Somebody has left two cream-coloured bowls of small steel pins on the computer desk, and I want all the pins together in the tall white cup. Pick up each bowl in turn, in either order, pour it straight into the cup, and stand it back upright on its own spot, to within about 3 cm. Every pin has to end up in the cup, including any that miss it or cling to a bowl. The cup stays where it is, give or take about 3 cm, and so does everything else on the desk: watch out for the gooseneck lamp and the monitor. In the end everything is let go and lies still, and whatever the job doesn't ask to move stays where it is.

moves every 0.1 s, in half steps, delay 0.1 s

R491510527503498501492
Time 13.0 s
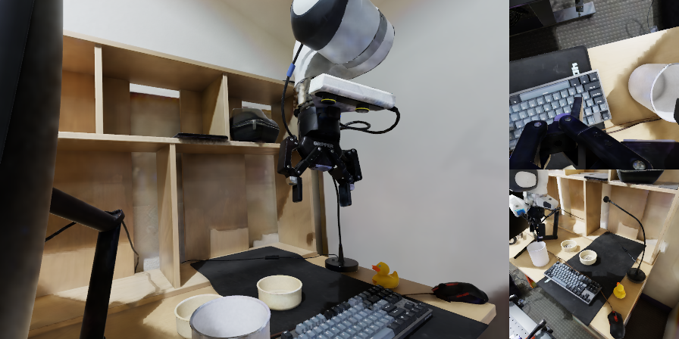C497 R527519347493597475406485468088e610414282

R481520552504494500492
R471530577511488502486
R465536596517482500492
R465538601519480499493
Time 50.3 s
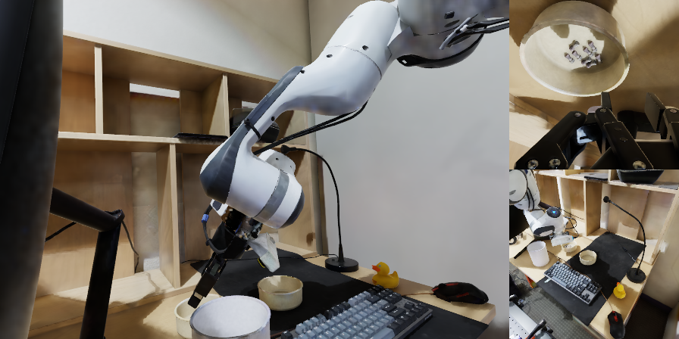C497 R464568382445583507497507400040e572443335

R487506499
R487506500
R493506503
R496504501
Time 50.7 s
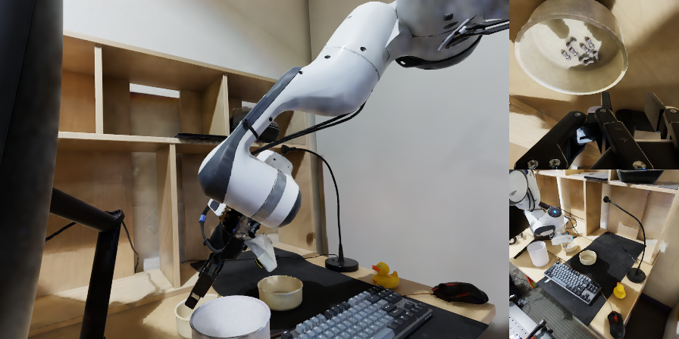C497 R463568381445583505499505400040e572444335

hold
hold
hold
hold
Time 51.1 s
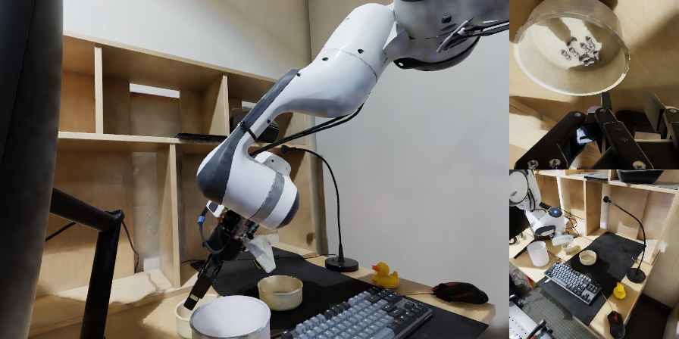C497 R462569381445584505499505400040e571444335

hold
hold
hold
hold
hold
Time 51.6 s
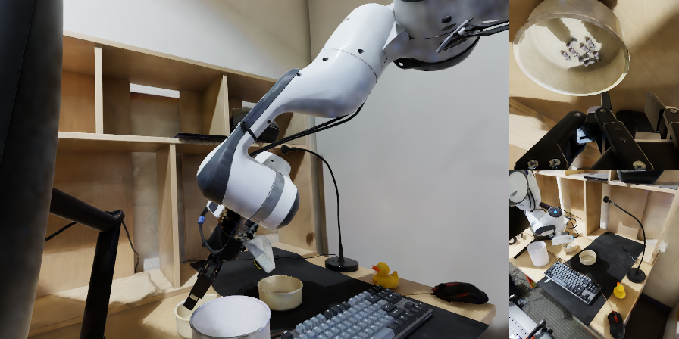C497 R462569381445584505499505400040e571444335

hold
R502524499
R502544499
R502550499
R500556504
R497552510
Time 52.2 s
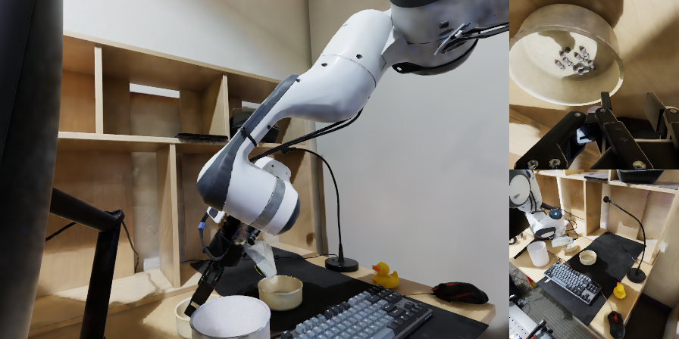C497 R463573380446584503499503400040e570446336

R494546513
R492538514506500504500
R490526514506500504500
R490522514506498504500
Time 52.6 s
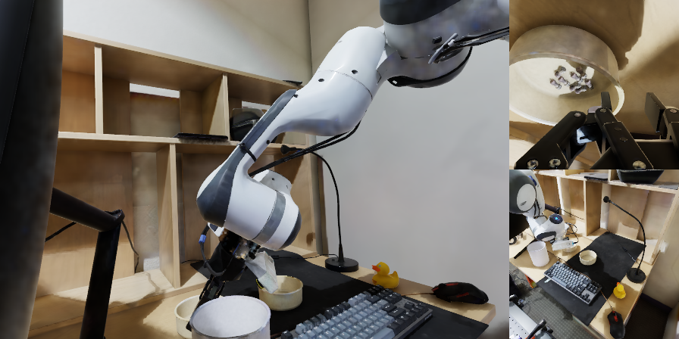C497 R464579380447585503498503400040e569450339

R492518512506498504500
R492520512506498504500
R493522511506498504500
R493520511506498504500
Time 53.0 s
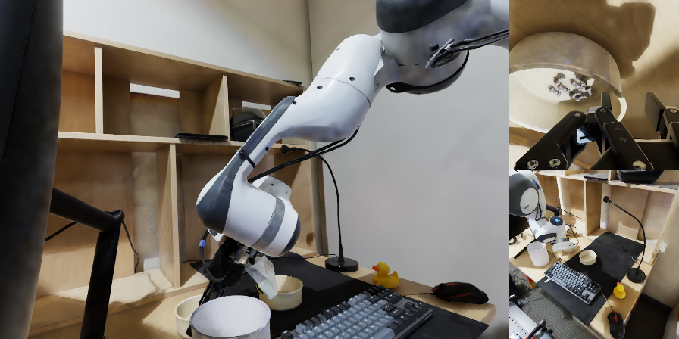C497 R464582380447585503498503400040e568452340

R493514511507498506460
R493508511507498506460
R493504511505498507463
R493502511504498505472
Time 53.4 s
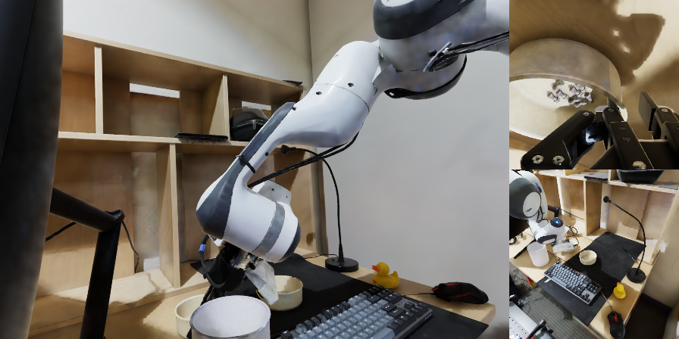C497 R463584380447585503498503400023e568454341

R493500511504500505481
R495502508503500503490
R497504503503500503493
R498502501501500502493
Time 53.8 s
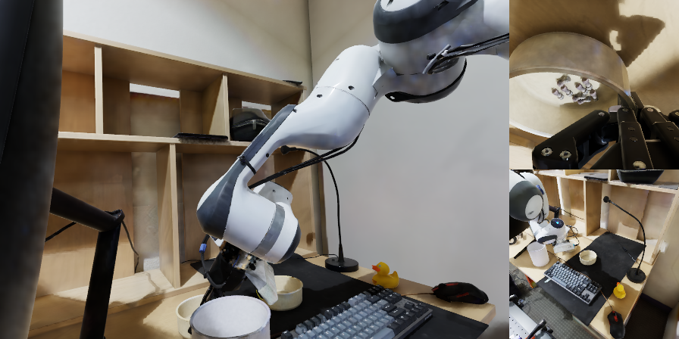C497 R463584381446584505499505400006e569455343

R500502500500500500493
hold
hold
hold
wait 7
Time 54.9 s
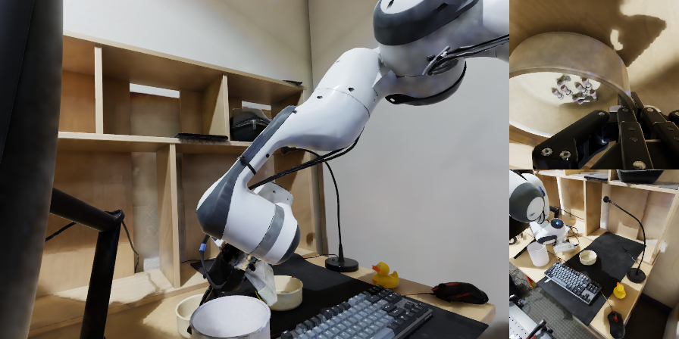C497 R462584382445583505499505400006e569456343

R501504497
R501504497
R503504497
R503504497
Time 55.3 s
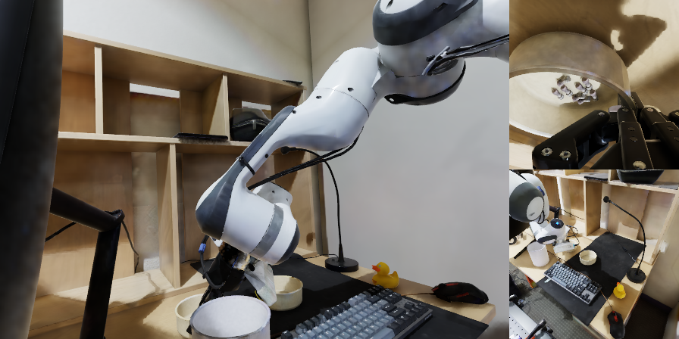C497 R462584382445583505498505400006e568455343

R503502497
R503502497
R503502497
R503484497
R504464494
R504432492
R505400490
R506364481500506500493
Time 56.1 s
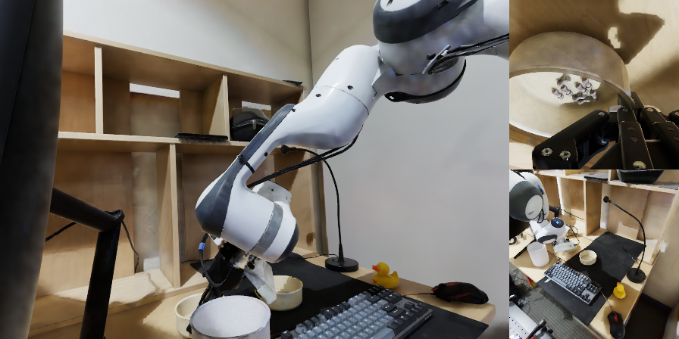C497 R462582382445583505499505400006e569454342

R510340471500510500493
R520330450497514497493
R525372452496512495493
R532374443494516496493
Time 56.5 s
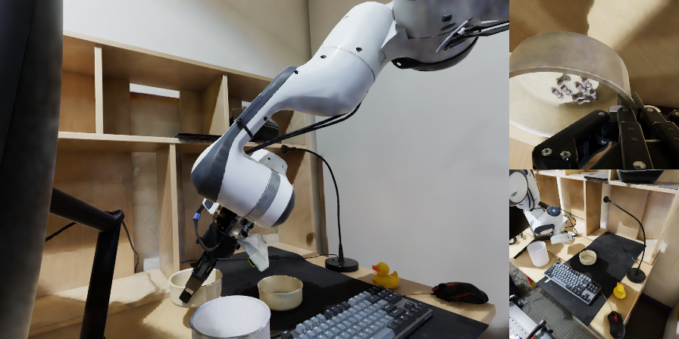C497 R459564380444583506497505400006e571443333

R538380430483520496493
R541376414473522495494
R544376396466524496494
R548378384464524496494
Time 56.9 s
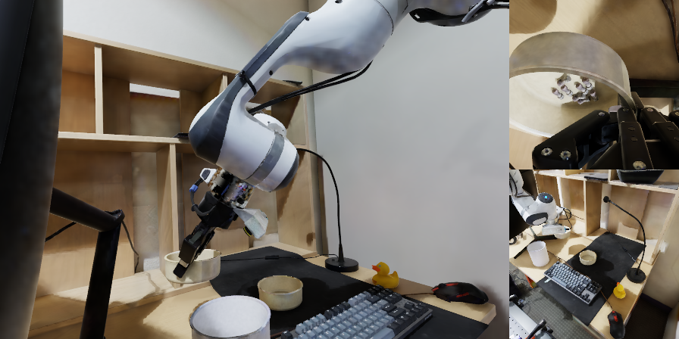C497 R459548371444583502489496401006e575432321

R553400384467522497494
R554422386470522499494
R552442393473520497494
R551458396473518497494
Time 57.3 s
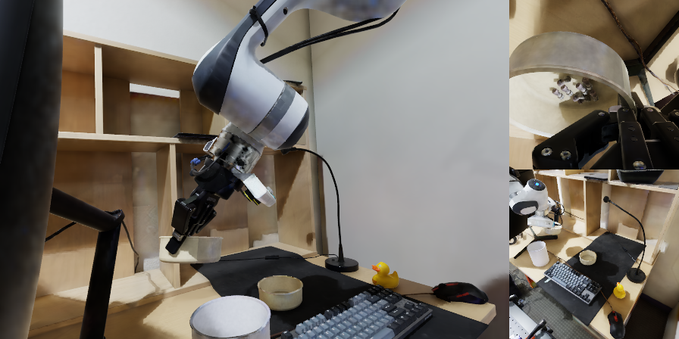C497 R462534355443582493481478404006e582423309

R549466396476518498494
R550470398476518498494
R549476396478518500494
R551478396478518500494
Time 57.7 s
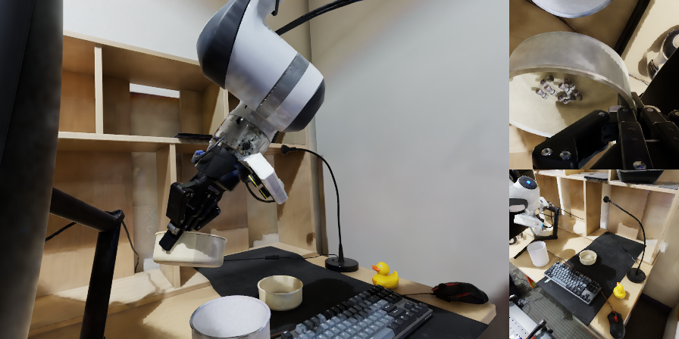C497 R465530341441579485475464410006e587419300

R551482398480518499494
R554488399480516499493
R552492406484514497494
R552494417486512497494
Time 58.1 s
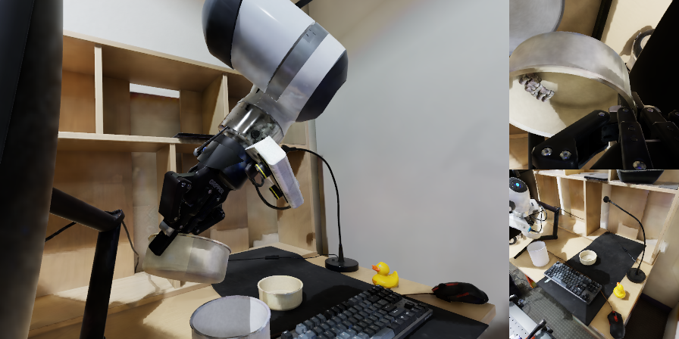C497 R467527326438576479470453417006e592417291

R548496433490510497494
R544498447494510496494
R540502457497508497493
R536504465499506496494
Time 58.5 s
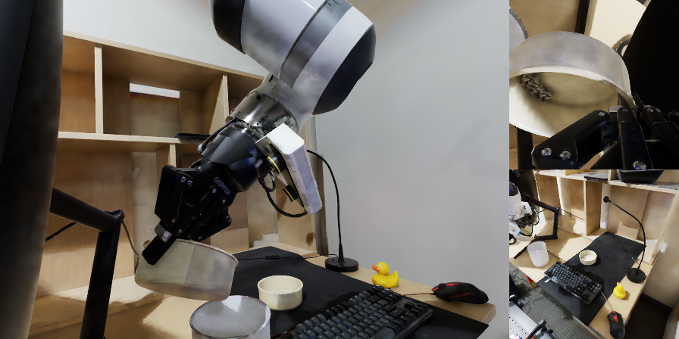C497 R470527315437574477468448421006e595416285

R534504470500506496494
R532504477502504495494
R531504480502504495493
R530504482502506495493
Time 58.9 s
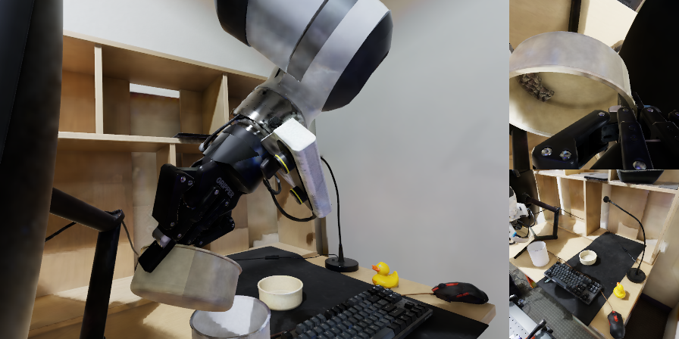C497 R472527311437573476468446422006e597415283

R530504482503506497493
R529504487503506497493
R530504493505506496494
R528504500505504496493
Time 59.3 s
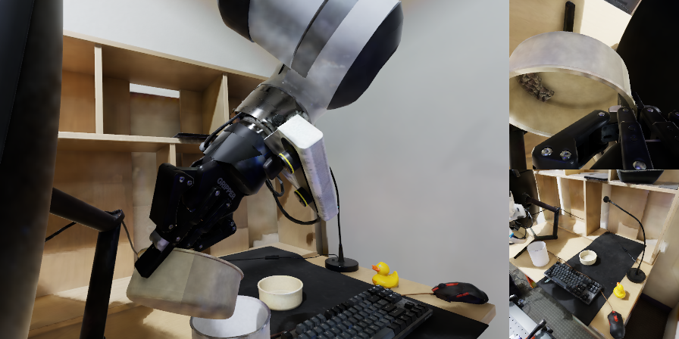C497 R472527307436573475468445423006e598415282

R525504504505504496493
R526504505505504496493
R523504504505504496493
R521504505505504496494
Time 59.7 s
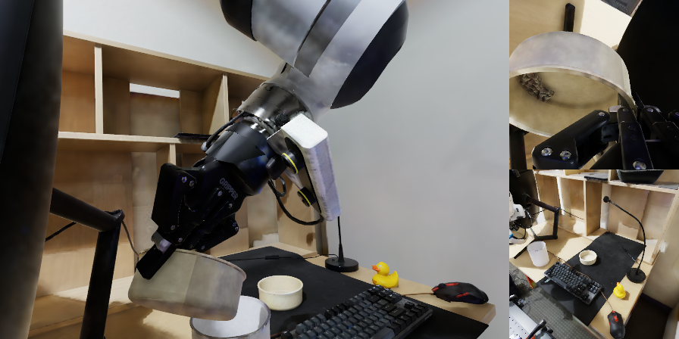C497 R473527307436573475467445423006e599415281

R515500507505504496494
R509500507
R505500507
R500502506
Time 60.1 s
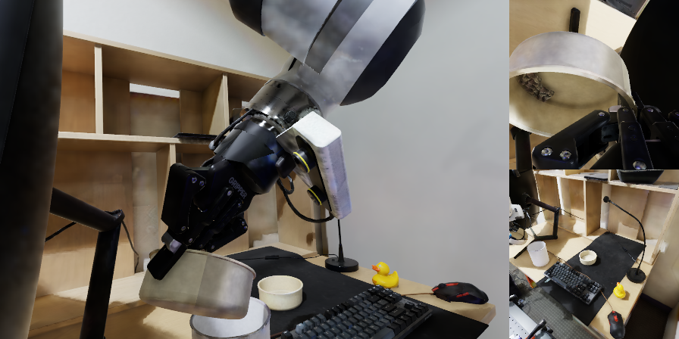C497 R476527307437574477466447422006e600415278

R498502505
R497504503
R496504501
R496502500
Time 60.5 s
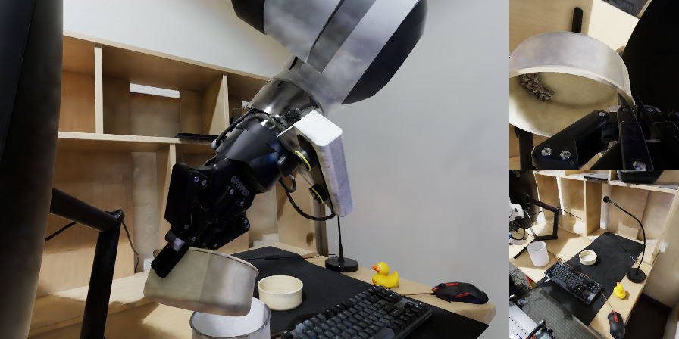C497 R476527308437575478465448422006e601415278

R495502498
R495502498
R495502498
R495502498
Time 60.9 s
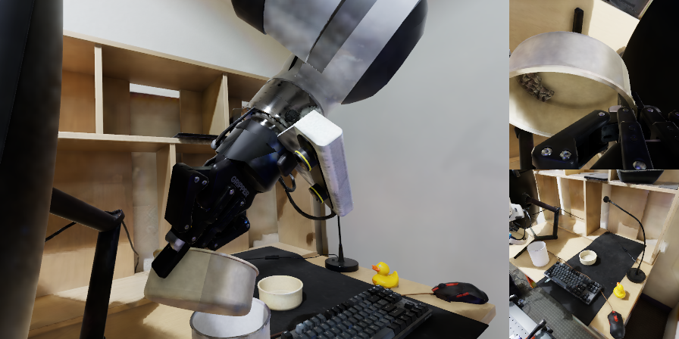C497 R476527308438575478465448422006e601415278

R496502500
R495496504491500503493
R495488510481500507493
R496480517471502509493
R496474525464502511494
R496470529457502516493
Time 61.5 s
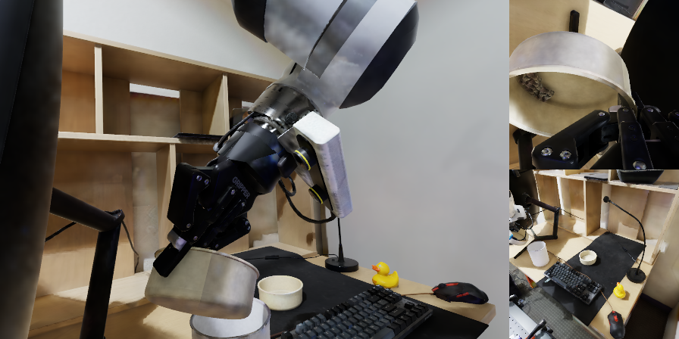C497 R477527309437573473465443426006e600415279

R497470531453502517494
R496470536449502519494
R495470538448502521493
R495472543447502524493
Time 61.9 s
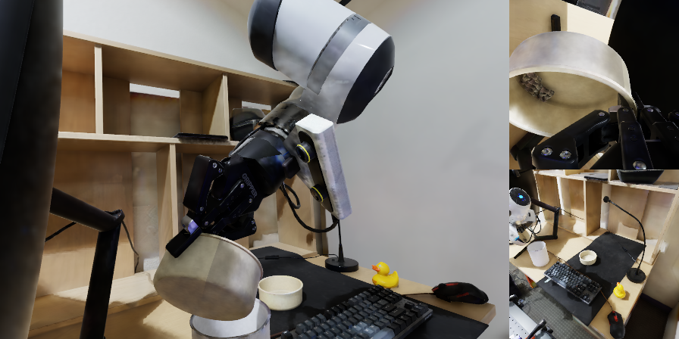C497 R478524314433563460466427441006e599415284

R494474547448502526493
R495476551448502526493
R497478555448502528493
R500480558447504528493
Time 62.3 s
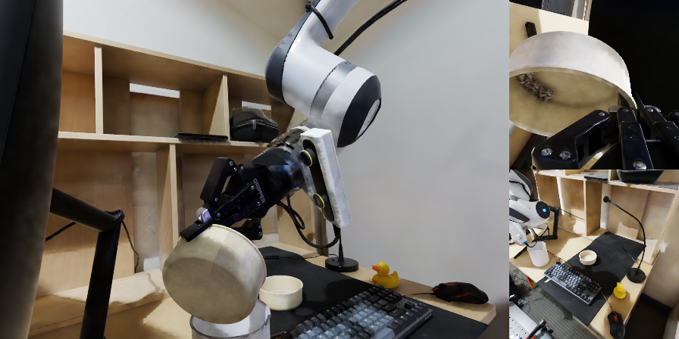C497 R479522320429546447471412463006e596416294

R501482559447506530493
R502486561447506530493
R502486563448506532493
R502488563450508532493
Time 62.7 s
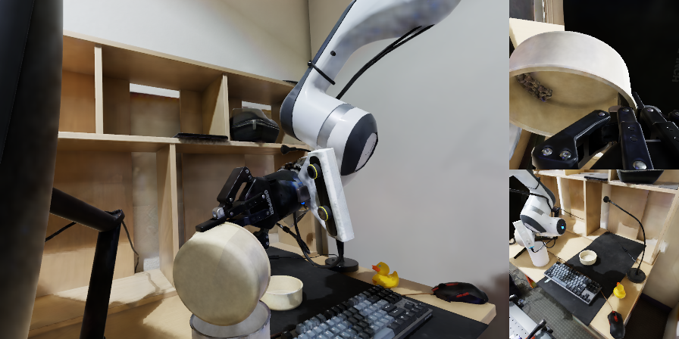C497 R482522326425527440477404485006e592419306

R503488565450508532493
R503490565450508532493
R506490566450508532493
R506492566452510531494
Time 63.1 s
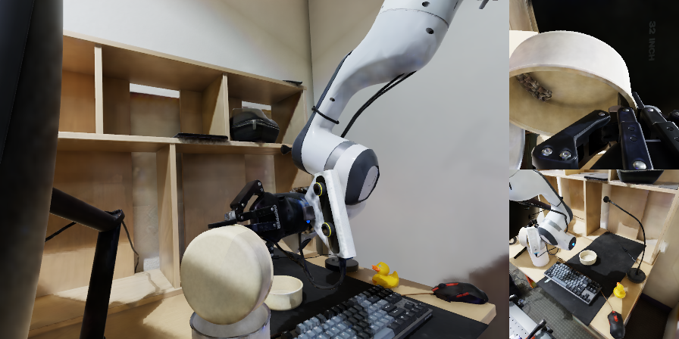C497 R484522335422501438488402513006e589427323

R507492564455510528493
R502490552465508521494
R502488546469506520493
R500484540472506517494
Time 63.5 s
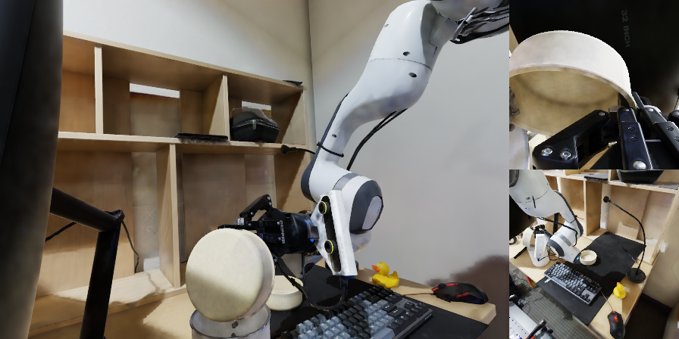C497 R486524341421482442498405532006e587436336

R501482538476506515493
R502482533480506514493
R504484533481506513493
R504486535480508514494
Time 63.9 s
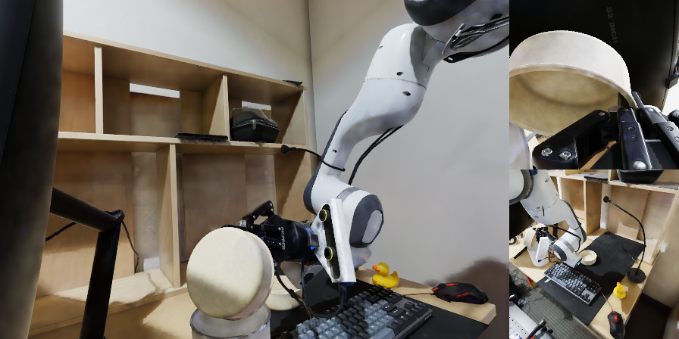C497 R487525344421474444501409541006e587441341

R505486537480508514493
R504488535481508513494
R504486528487506511493
R500484523491506510493
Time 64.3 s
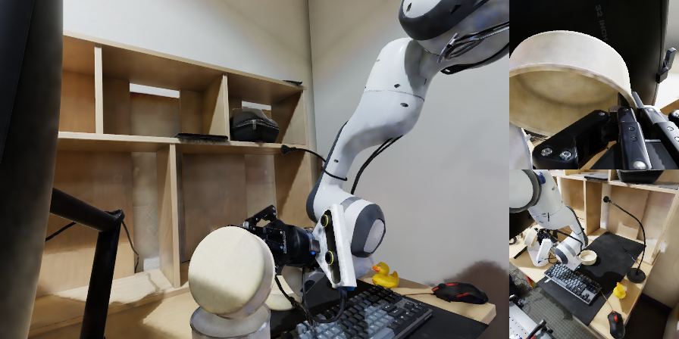C497 R488525346422467447505412548006e587444344

R499482520492506507493
R498480518494506507493
R500478517494506507493
R501484515496504506493
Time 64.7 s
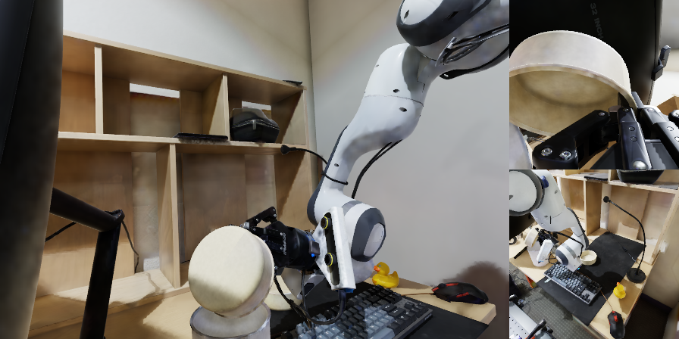C497 R488525347422464449507414550006e587446346

R502490510
R502498506
hold
hold
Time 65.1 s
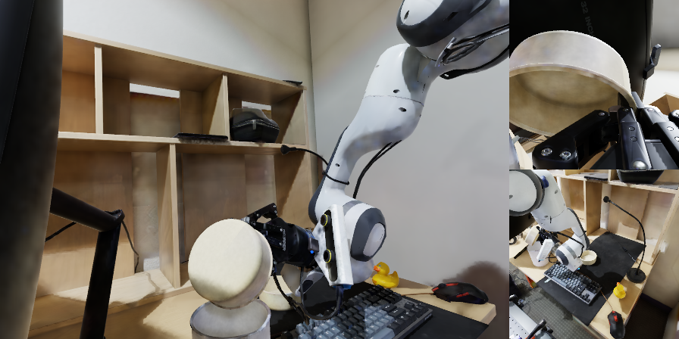C497 R488523349422462451510415551006e587446346

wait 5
R493492505510500498493
R486486509520500497494
R481484511532500494493
R479484508541500491493
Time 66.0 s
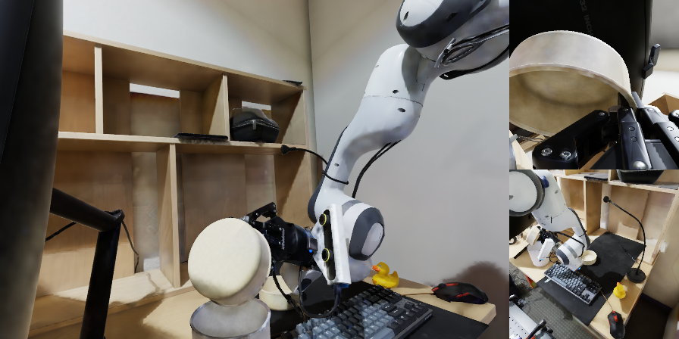C497 R487522350422462450510414550006e587446345

R477488502553500489493
R478492500559500487493
R478498500565498484494
R479502501567498484493
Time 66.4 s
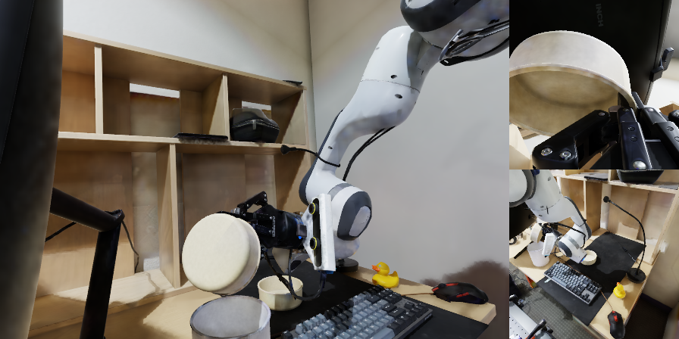C497 R483520353421474445508406532006e586441341

R479508506567498484493
R480514510567498484494
R480520514567498484493
R481524518567496484494
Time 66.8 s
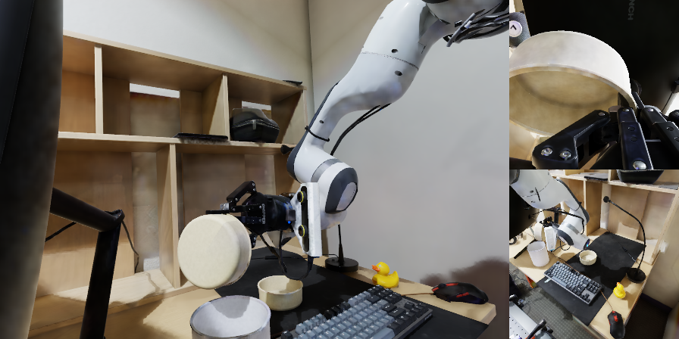C497 R478520355420495440502400506006e585435334

R481530522567496484494
R479534525565494486493
R481538529565494486493
R480542531565494486494
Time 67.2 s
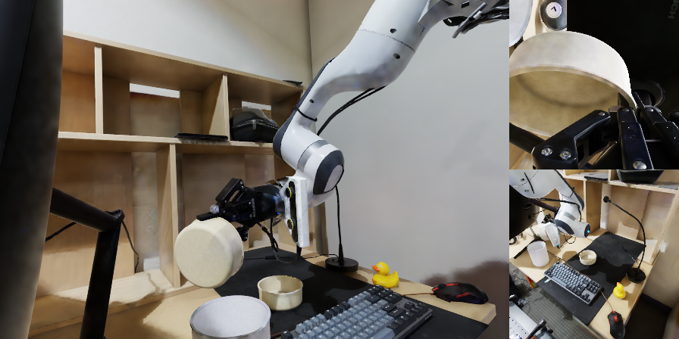C497 R473523358421517440496402478006e584432329

R480546533565494486493
R483548534565492486493
R485552535565490486493
R487554539565490486494
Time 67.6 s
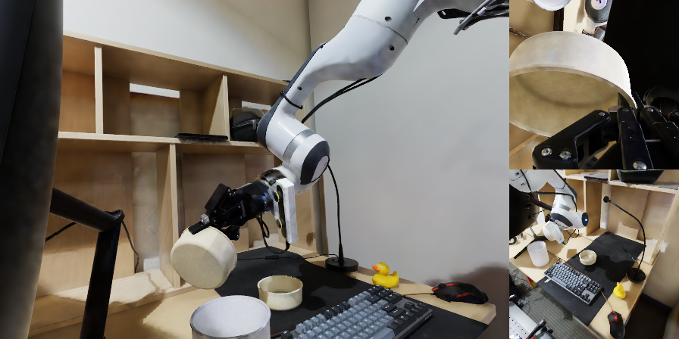C497 R469529362425537446490412453006e581432327

R488558541565490486493
R488560543565490486494
R488566543565488486494
R489570545566488488494
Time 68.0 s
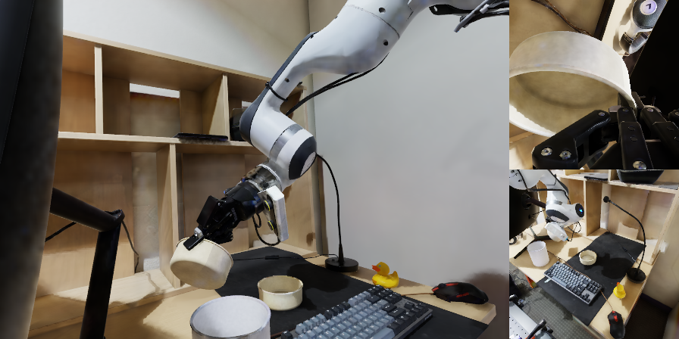C497 R465537366430556456487429431006e578432324

R491576544564486489494
R492582546564484489493
R494588547563484487493
R494590547563484487494
